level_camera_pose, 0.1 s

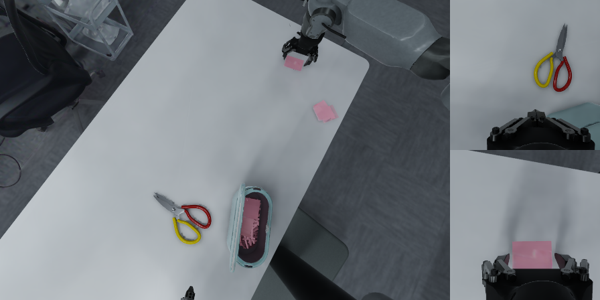R 280 751 507, 4 99 13, 94 0 -33, 79. L -66 584 -205, 3 96 27, 34 -27 90, 0. Camera 762, 2 98 21, 100 -2 0
R570688377504599513594500467079 L484646199503596527534473590000

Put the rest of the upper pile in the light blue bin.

R570689376504599512594500467080
